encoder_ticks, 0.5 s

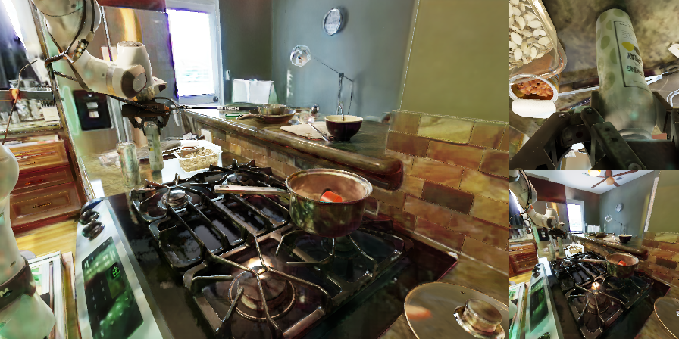R joints 34 15 18 -118 7 158 -23, 421 552 153, 17 43 -89, -93 38 1, 51. Camera 175 -537 387, 52 78 -35, 83 -56 -1
2434,2217,2255,709,2124,3845,1783,51

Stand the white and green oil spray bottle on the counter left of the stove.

2435,2218,2260,698,2122,3852,1771,12
